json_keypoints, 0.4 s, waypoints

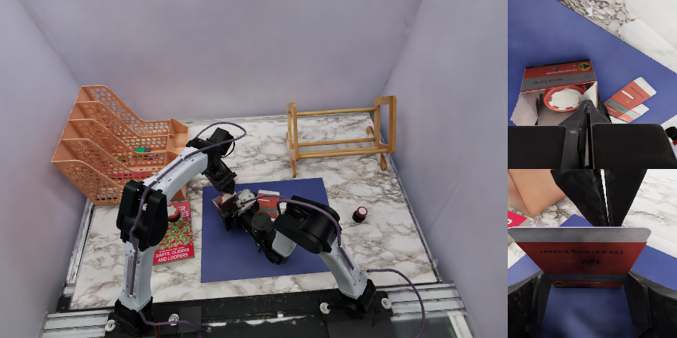R 340 42 35, 81 58 -6, 58 -81 0, 81. L 383 43 70, 17 -14 -98, 54 -81 21, 0. Camera -127 -18 934, 56 -2 -83, -7 -100 -2
{"right": {"points": [242.7, -27.8, 42.3, 310.5, 83.2, 35.1, 369.6, 0.9, 34.6]}, "left": {"points": [362.9, 59.9, 187.4, 388.7, 34.9, 72.5, 377.8, 51.1, 68.2]}}

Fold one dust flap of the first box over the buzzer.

{"right": {"points": [241.4, -26.8, 41.4, 309.9, 81.1, 33.1, 364.0, 9.5, 32.0]}, "left": {"points": [361.9, 61.4, 169.9, 386.8, 35.2, 55.1, 376.1, 51.6, 50.8]}}
